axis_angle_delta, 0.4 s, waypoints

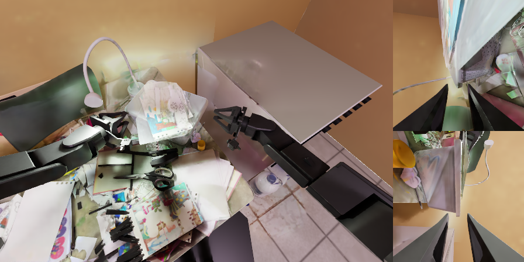R 551 -56 105, 43 90 -5, 3 4 100, 35. L 529 263 119, 84 -42 -35, -32 14 -94, 37. Base. Camera 218 24 564, 50 -1 -86, -1 -100 1

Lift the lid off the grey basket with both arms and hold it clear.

right position: 0.0 0.2 -0.1; rotation: -0.74 -0.26 0.62 0.1
left position: 0.1 0.2 -0.1; rotation: 0.81 0.15 0.57 0.3; gripper: 3.7
base: 0.0 0.0 0.0
